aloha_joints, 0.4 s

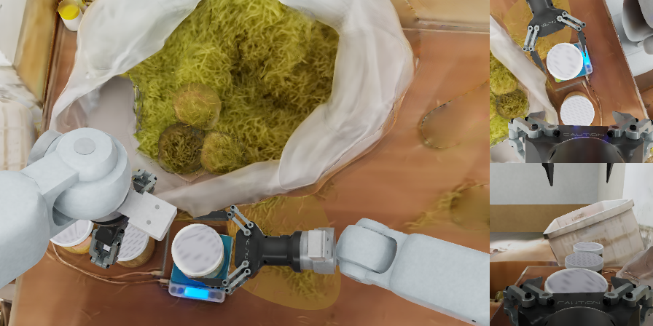R joints -151 -39 84 113 65 24 -22, 314 82 133, -3 98 -20, 100 4 1, 101. L joints 70 60 -59 -120 -64 20 65, 313 160 270, 0 0 -100, -94 34 0, 101. Camera 133 -27 1250, 29 3 -96, 10 -100 0
[1.216, 1.046, -1.033, -2.096, -1.117, 0.351, 1.139, 1.00, -2.636, -0.675, 1.468, 1.979, 1.136, 0.418, -0.381, 1.00]

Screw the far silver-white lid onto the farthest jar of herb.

[1.305, 1.111, -1.090, -2.117, -1.181, 0.405, 1.021, 1.00, -2.661, -0.712, 1.454, 1.951, 1.111, 0.408, -0.351, 1.00]
